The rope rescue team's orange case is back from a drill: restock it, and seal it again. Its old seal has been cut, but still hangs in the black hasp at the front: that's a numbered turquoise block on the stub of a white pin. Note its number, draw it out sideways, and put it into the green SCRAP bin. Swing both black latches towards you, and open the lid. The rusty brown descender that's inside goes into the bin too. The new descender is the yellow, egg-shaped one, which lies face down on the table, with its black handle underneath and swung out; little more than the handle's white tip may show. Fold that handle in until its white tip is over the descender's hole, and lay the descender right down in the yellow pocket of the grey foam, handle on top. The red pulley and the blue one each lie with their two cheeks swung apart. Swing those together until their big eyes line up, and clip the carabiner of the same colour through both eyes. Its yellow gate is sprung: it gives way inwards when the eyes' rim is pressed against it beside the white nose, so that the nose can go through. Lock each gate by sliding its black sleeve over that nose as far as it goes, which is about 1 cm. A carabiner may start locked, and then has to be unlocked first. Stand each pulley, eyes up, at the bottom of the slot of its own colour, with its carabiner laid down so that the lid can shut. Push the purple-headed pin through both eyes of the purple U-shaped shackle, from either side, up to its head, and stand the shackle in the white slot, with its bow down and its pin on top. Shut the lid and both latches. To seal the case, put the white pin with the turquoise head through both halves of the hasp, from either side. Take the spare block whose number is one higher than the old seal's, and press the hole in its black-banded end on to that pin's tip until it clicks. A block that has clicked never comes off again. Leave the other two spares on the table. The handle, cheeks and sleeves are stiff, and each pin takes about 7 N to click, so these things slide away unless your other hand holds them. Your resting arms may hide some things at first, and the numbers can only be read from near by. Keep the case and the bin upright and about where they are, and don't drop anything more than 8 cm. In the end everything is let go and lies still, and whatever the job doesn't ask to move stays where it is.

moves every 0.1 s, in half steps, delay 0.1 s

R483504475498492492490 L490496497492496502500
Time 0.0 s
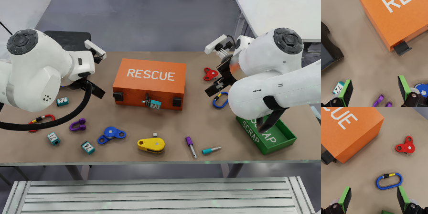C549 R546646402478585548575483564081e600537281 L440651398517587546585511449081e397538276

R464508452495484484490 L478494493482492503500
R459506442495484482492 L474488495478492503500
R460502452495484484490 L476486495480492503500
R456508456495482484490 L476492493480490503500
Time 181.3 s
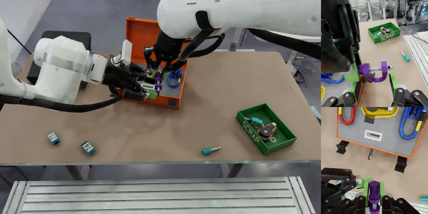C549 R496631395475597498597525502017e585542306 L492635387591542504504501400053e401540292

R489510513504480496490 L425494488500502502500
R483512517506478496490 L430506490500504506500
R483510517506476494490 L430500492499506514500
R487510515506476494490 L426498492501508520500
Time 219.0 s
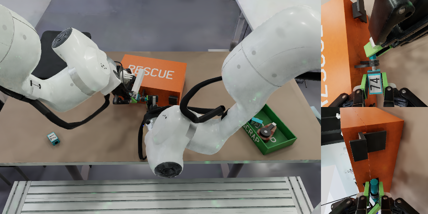C549 R488662399483529594493595470013e575552323 L477662401546586524481536409024e412542299

R492496500 L504502500
R492496500 L504502500
R492496500 L504502500
R492496500 L504502500
R492496500 L504502500
R492496500 L504502500
R492496500 L504502500
R492496500 L504502500
R492496500 L504502500
R492496500 L504502500
R492496500 L504502500
R492496500 L504502500
R492496500 L504502500
R492496500 L504502500
R498498500 L500502500
R502498498 L494500500
L494500500
L494502500
L496502500
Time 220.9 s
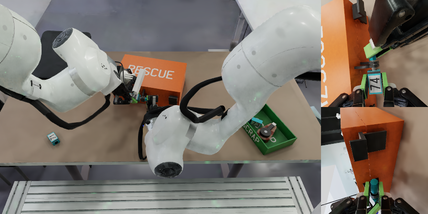C549 R488662399482529594493595470013e575552323 L477662401546586524481536409024e412542299

L496502500
L496502502
L494502502
L494502502
L494502502
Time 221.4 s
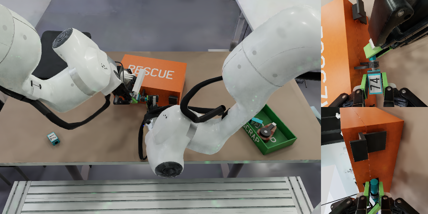C549 R489662399482529594493595470013e575552322 L477662401546586524481536409024e412542299

L496502502
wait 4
R502500500 L496502502
R504500498 L494502502
R504500498 L494502502
R504500498 L494502502
L494502502
L494502502
L494502502
L494502502
L494502502
L494502502
L494502502
L494502502
L494502502
L494502502
L494502502
R502498500 L496500500
R500498500 L500500500500500500490
R500498500500500500514 L500500500500500500514
R500498500500500500508 L500500500500500500506
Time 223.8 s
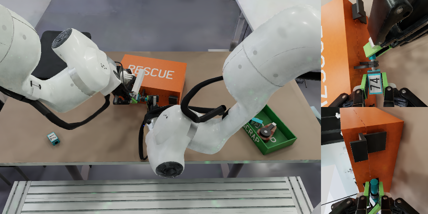C549 R489662399482529594493595470013e576551322 L477662401546586524481536409024e412542298

R500498500500500500508 L500500500500500500506
R494502496 L506498498
R498498468 L493478490
R507492442 L475460483
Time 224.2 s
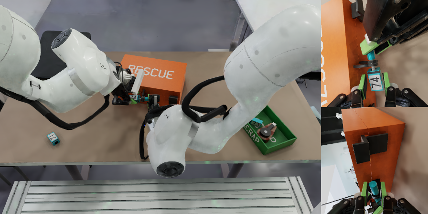C549 R489661398482529594493595470021e576550320 L476662401546586524480536409030e410542297

R535458448500500500515 L449440485498500500512
R555428475502500500515 L436436493498502500512
R562420493500500500535 L434438501498502500527
R557430487498500500526 L442442499498500500518
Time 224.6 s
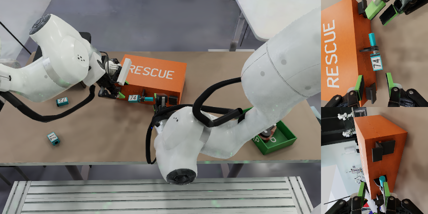C549 R499649391482528594493595470039e582542301 L464648399547585523481536409042e398539288

R557426483498500500523 L440440497500500502519
R567414485498500500516 L434436499500500502511
R543446490498498500508 L458460496
R510486495 L488490497
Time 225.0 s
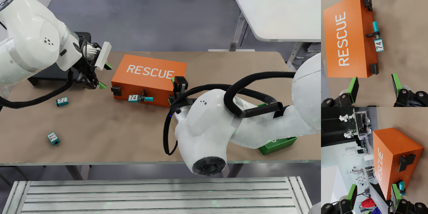C549 R510633387482528594493595470063e589538279 L452636399547585524481536409062e391539280

R492514504 L510512501
R494504506 L504506504
R496496500
hold
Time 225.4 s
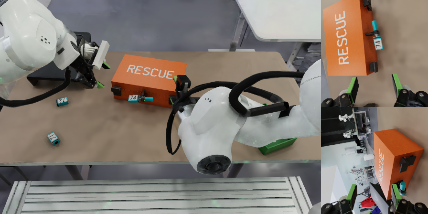C549 R510635388482529594493595469063e589538276 L453637399546585524481536409062e390539280

hold
hold
hold
hold
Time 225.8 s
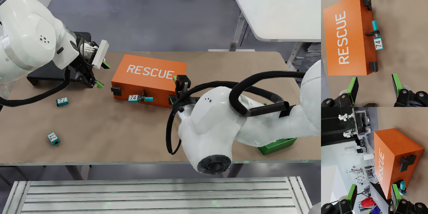C549 R509635388482529594493595469063e590538276 L453637399546585523481536409062e390539280

hold
hold
hold
hold
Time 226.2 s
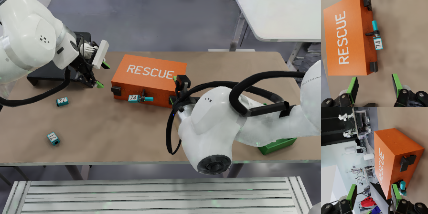C549 R509635388482529594493595469063e590538276 L453637399546585523481535409062e390539280

hold
hold
hold
hold
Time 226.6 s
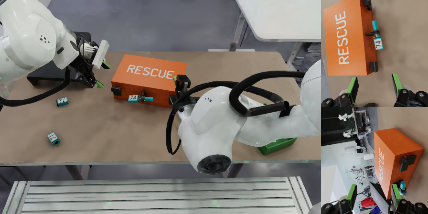C549 R509635388482529594493595469063e590538276 L453637399546585523481536409062e390539280

done
